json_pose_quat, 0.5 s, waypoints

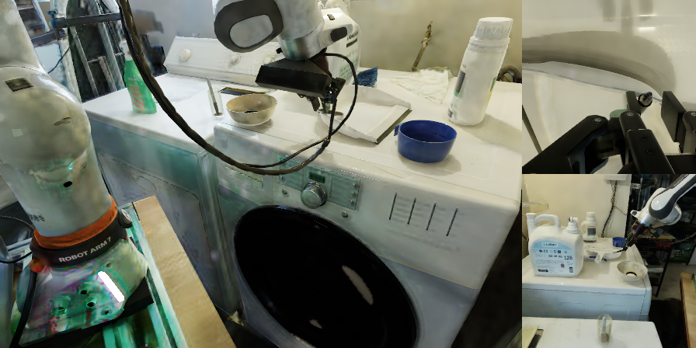R 536 40 71, 44 18 -88, -36 93 1, 24. Camera 87 -485 347, 38 74 -56, 86 -50 -7
{"arm": {"position": [0.536, 0.040, 0.071], "rotation": [0.237, -0.177, 0.954, 0.050], "gripper": 0.024}}

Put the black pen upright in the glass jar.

{"arm": {"position": [0.541, 0.039, 0.065], "rotation": [0.238, -0.178, 0.954, 0.045], "gripper": 0.000}}
